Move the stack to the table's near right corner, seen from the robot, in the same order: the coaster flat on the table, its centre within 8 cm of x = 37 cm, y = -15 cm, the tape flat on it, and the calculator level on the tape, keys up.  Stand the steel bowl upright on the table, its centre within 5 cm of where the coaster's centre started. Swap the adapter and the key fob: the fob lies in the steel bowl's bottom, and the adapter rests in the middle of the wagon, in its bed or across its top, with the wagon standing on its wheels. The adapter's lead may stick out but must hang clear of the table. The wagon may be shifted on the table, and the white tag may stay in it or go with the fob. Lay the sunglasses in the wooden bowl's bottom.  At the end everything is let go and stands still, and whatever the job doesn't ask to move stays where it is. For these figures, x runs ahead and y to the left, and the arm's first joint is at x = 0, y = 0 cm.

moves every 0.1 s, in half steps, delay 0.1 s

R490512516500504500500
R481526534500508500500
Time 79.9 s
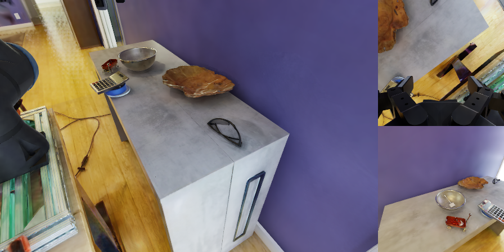C540 R459521378499600499483499401085

R462548561500516500500
R448568585500522500500
R435586604500528500500
R425596618500532500500
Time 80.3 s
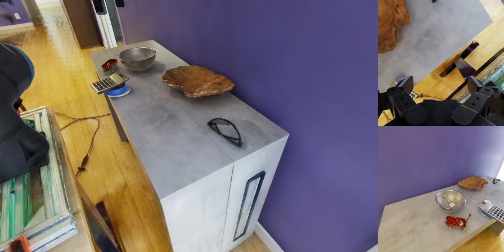C540 R455526386500600499476499403085

R421602624500534500500
R417606628500534500500
R414608630500534500500
R414608630500534500500
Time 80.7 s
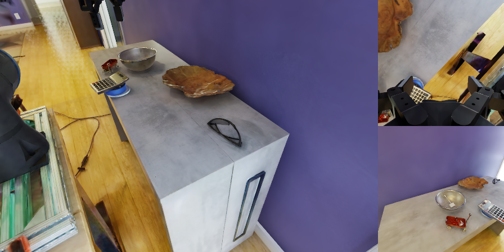C540 R446538401501600499463499407085

R412608630500534500500
R412608630500534500500
R412608630500534500500
R412610630500534500500
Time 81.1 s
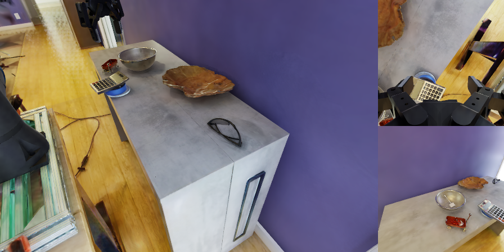C540 R437550417501600499450500413085

R412610630498536500500
R413610628498536502500
R413610628498536500500
R415608628500534500500
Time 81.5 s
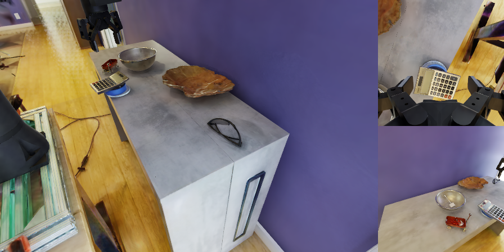C540 R427563433501600499438500422085

R417604626500534500500
R419602624500534500500
R429590610500530500500
R437578596500526500500
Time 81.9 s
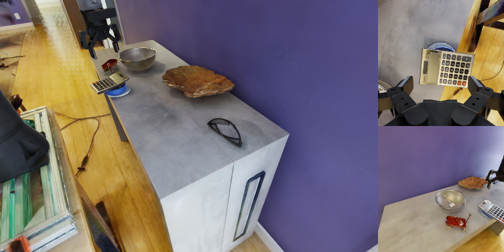C540 R418575449501600499427500432085

R454556567500518500500
R469536541500510500500
R481522522
R490512510
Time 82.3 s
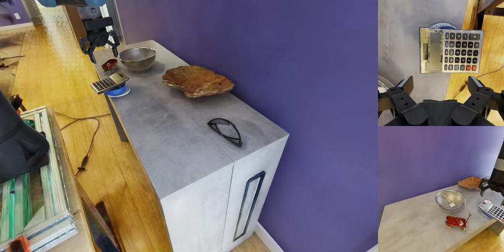C540 R413581456501600499422500437085

R494508504
R496504502
R498504500
R498502500
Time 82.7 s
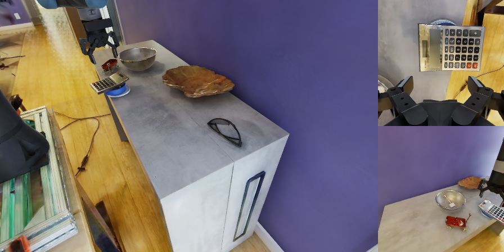C540 R412582457501600499422500437085

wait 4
R486508516498502500500
R469518533
R463556541498504502475
R461590543498504502475
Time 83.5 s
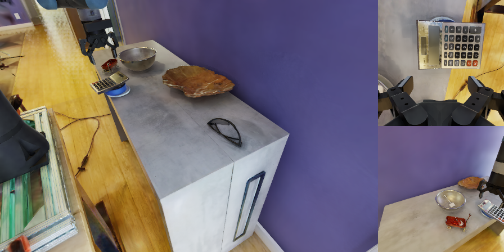C540 R410584459501600499422500438085

R471616531500504500475
R479630521
R488618512500502500484
R494604504
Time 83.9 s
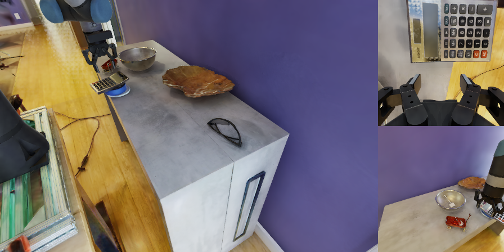C540 R406597463501600499421500439060

R496584498
R498570496
R498548496
R498532496
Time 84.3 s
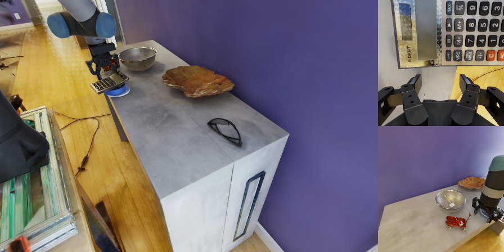C540 R406606464500600499421499439060

R498518496
R498510496
R498506496
R498504496
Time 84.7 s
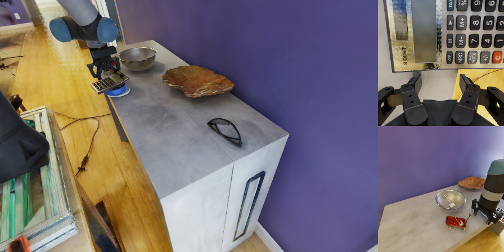C540 R406609464500600498421499439060

R498502496
hold
hold
hold
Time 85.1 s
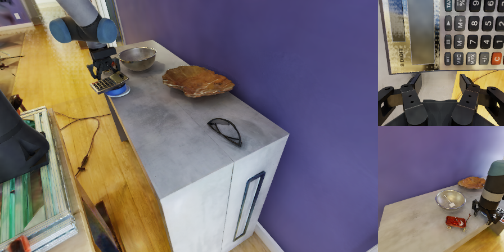C540 R406609463500600498421499439060

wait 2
R508498492
R514498482
R523498475
R529496469
R533496467
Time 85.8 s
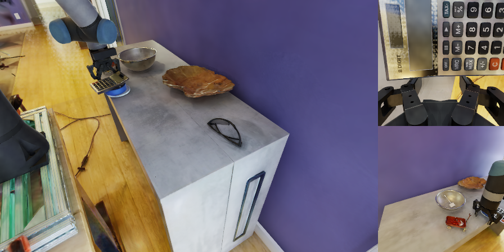C540 R407609461500600498421499439060

R535496465
R535496463
R535496461
R537496459
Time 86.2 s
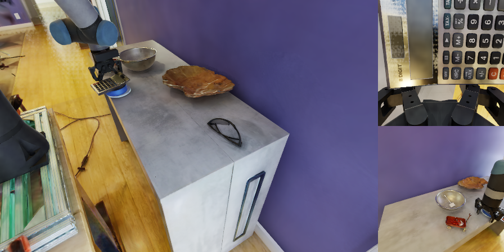C540 R411609456500600498421499439060

R539496457
R541496453
R543496449
R548496443
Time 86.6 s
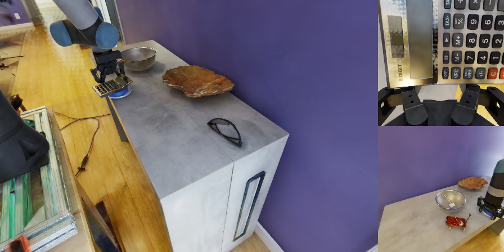C540 R415609451500600498421499439060

R552498437
R556498431
R560498426
R566498418
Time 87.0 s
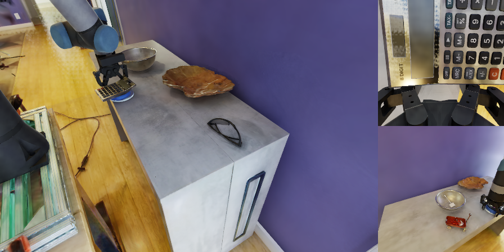C540 R420609443500600498421499439060

R570498412
R573498406
R575498404
R575498402
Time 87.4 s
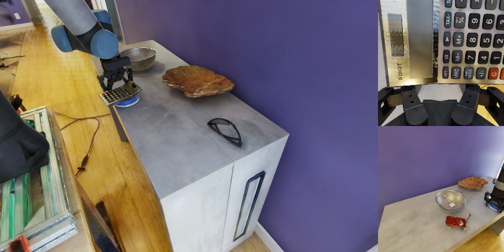C540 R428610433500600498421499439060

R575498400
R575498400
R575498398
R575498398
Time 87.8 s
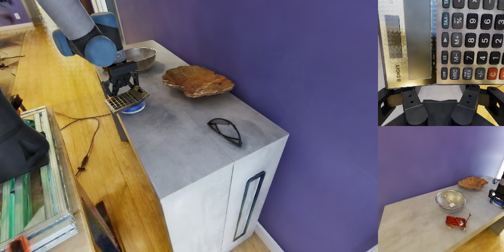C540 R437610421500600498421499439060

R577498398
R577498398
R577498398
R575498398
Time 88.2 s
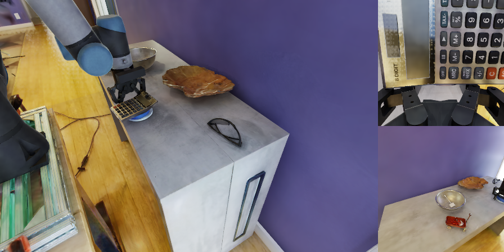C540 R445610409500600498421499439060

R575498398
R575498398
R575498398
R575498398
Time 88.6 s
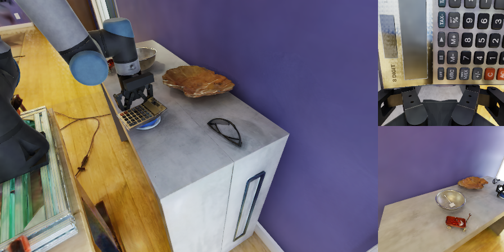C540 R454610397500600498421499439060

R575498398
R575498398
R575498396
R571498400
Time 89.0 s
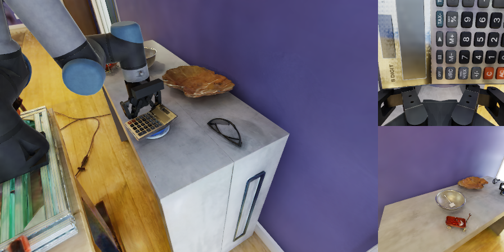C540 R463610385500600498421499439060

R569498404
R562498414
R558500422
R550500433
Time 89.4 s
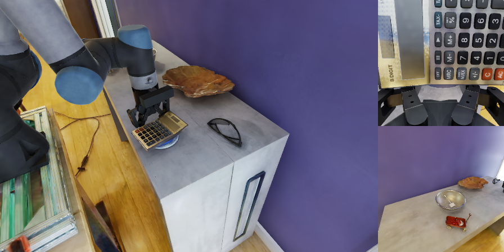C540 R470610374500600498421499439060

R544500443
R539500449
R537500453
R529500463
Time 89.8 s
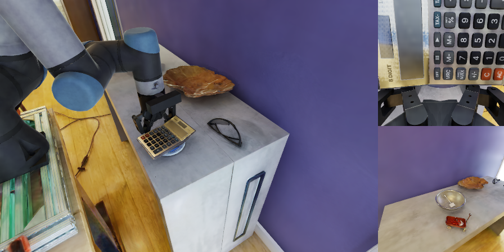C540 R475610368500600499421499439060

R521500475
R512500482
R508500490
R506500492
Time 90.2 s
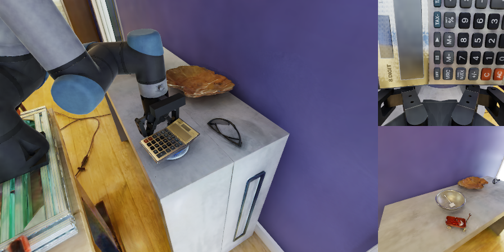C540 R476610366500600499421499439060

R506500494
R504500496
R504500496
hold
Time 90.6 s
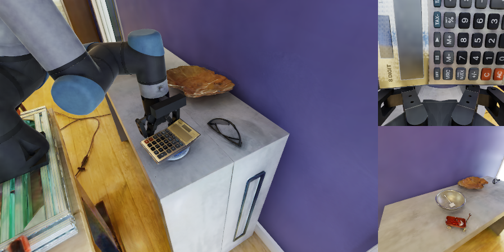C540 R477610365500600498421499439060

hold
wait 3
R488492516
R477484529
R477452531
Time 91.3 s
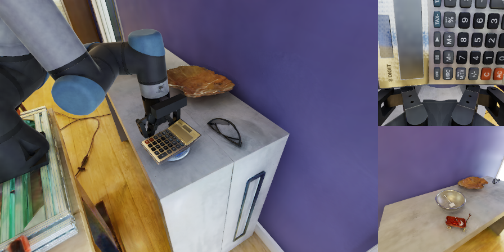C540 R477610365500600498421499439060

R477422529
R491382522504500494500
R506352514508500488500
R554360509517500480470
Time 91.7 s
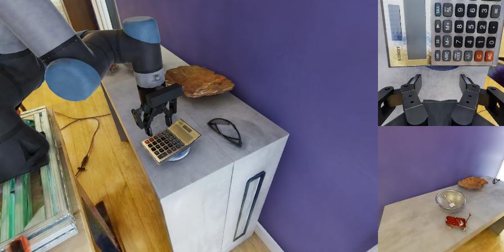C540 R475600368501600499421500439060

R598380505523498473470
R638416500525498469470
R668448497527498467490
R684468495527500467480
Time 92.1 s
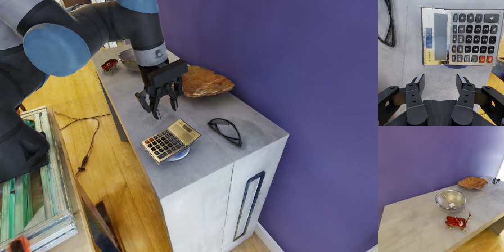C540 R487586369512599508422514440036

R694484493527500467494
R696498493527500467500
R694508493529500465500
R660530494525498469500
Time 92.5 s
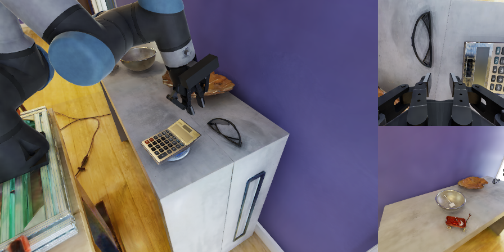C540 R510585368525595519425531442030

R628552495523498473500
R582546496515498480500
R550536497510500488500
R526520499506500494500
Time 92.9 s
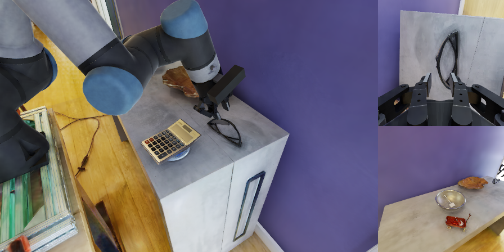C540 R525590367534590527429544445030

R512510500
R506504502
hold
hold
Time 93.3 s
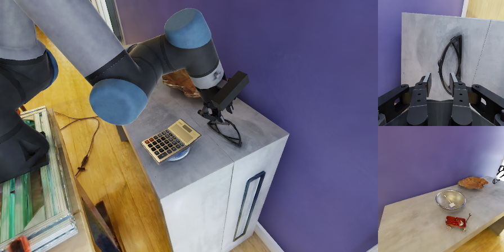C540 R526592367535589528429545446030

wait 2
R506518506500498500500
R512536512500496500500
R516548514
R520554519
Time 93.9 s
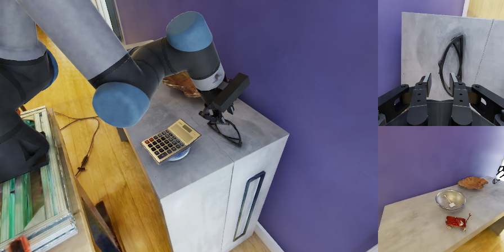C540 R527594368535589528430545445030

R519556521
R519554521
R514542516
R508528512
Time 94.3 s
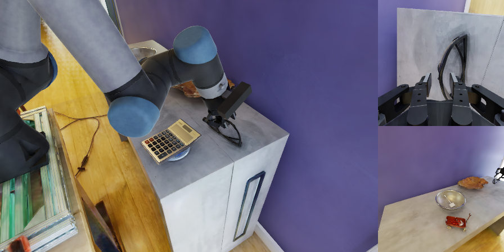C540 R530600370535589529430546445030

R504516508
R502508506
R500504504
hold
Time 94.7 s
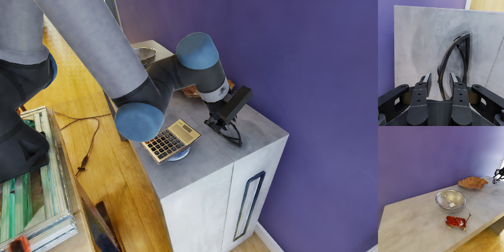C540 R530602371535589529430546445030

hold
hold
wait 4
R500500500500498500470
R500500500500498500470
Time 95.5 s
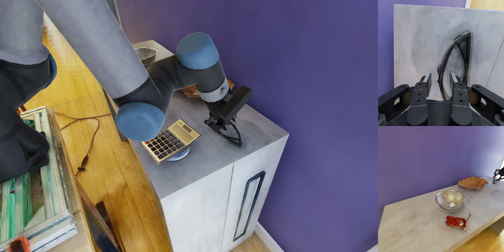C540 R530603371535589529430545444030

R500500500500498500470
hold
R500500498500500500479
R500498498500500500494
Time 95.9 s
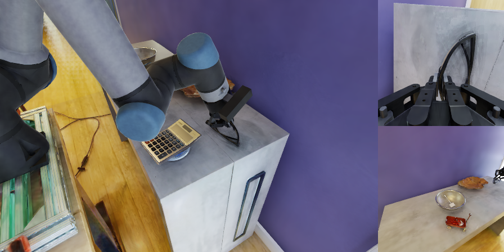C540 R530603371535589529431545444006

R500498498500500500494
R500498498500500500494
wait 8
R500476502
R500452502
R498416508
R498390514
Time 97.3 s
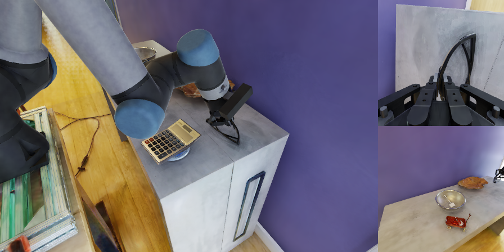C540 R530599371535589529431545444006

R487386552500502500494
R478388589
R469418629500504500494
R462446659
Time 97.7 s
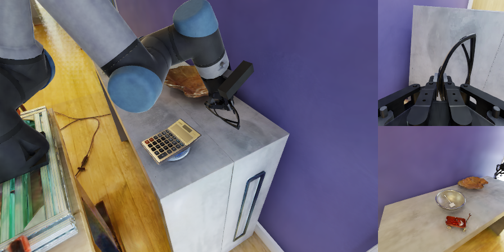C540 R529586377535589529430545444006

R457470677
R453486685500504500494
R451492691
R451498693
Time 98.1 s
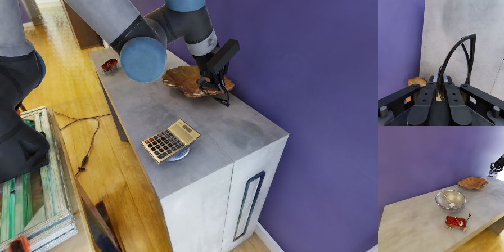C540 R524582398535589528429545446006

R451500693500504500494
R451502695
R451506695
R449510695498504500494
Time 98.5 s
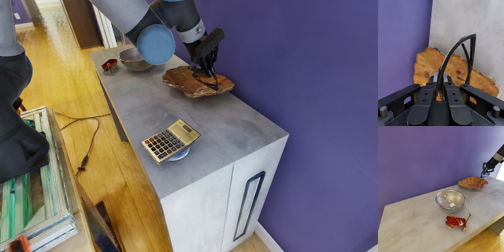C540 R518581421536589528429545447006

R455540671
R460570647
R469588607
R478594573
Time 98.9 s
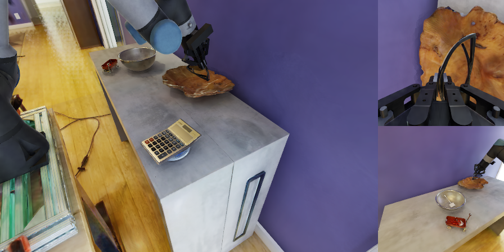C540 R513586441536589527428545447006

R487590544
R491584526
R494562514
R496544508
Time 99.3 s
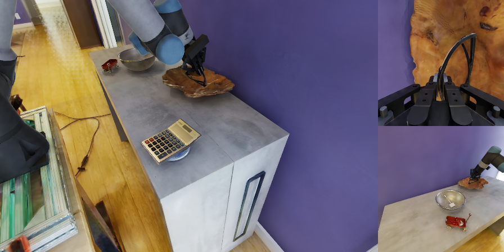C540 R512595446536589527428545447006

R496526506
R498516504
R498512504
R498508504
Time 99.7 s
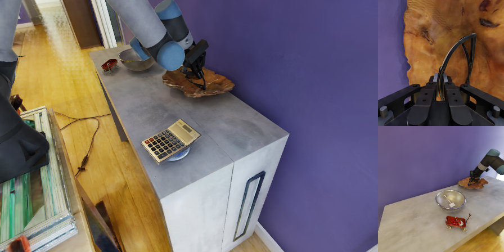C540 R512598446536589527428545447006

R498508502
R498504502
hold
hold
